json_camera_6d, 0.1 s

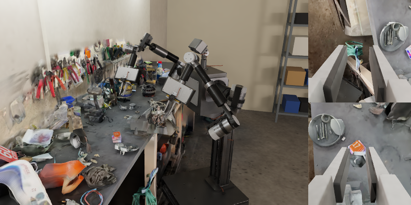R -196 -58 1663, -27 94 -21, -91 -18 38, 13. L 69 45 1389, -43 87 23, -81 -48 32, 18. Camera 805, 0 -94 -34
{"right": {"position": [-0.196, -0.058, 1.663], "rotation": [-0.324, -0.296, -0.898, -0.906, -0.175, 0.385], "gripper": 0.013}, "left": {"position": [0.069, 0.045, 1.389], "rotation": [-0.394, 0.047, -0.918, -0.813, -0.483, 0.325], "gripper": 0.018}}

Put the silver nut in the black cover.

{"right": {"position": [-0.202, 0.042, 1.619], "rotation": [-0.283, -0.311, -0.907, -0.927, -0.155, 0.342], "gripper": 0.000}, "left": {"position": [0.068, 0.047, 1.390], "rotation": [-0.394, 0.050, -0.918, -0.813, -0.485, 0.322], "gripper": 0.017}}
